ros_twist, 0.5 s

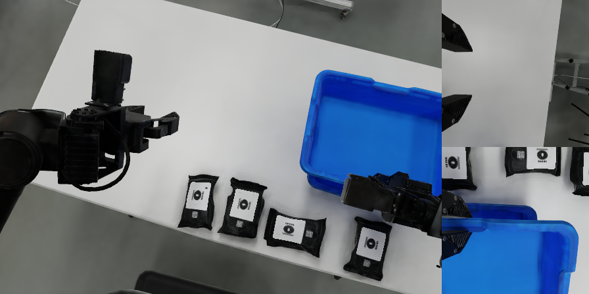R 403 -254 165, 34 13 -93, 94 0 34, 15. L 411 190 260, 56 -13 -82, -1 -99 15, 59. Camera 152 -1 1013, 29 8 -95, 25 -97 0

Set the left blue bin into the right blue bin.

right_twist: {linear: {x: 0.002, y: -0.035, z: -0.003}, angular: {x: 0.00, y: 0.00, z: 0.00}}
right_gripper: {position: 0.000}
left_twist: {linear: {x: -0.011, y: 0.013, z: 0.002}, angular: {x: 0.00, y: 0.00, z: 0.00}}
left_gripper: {position: 0.059}
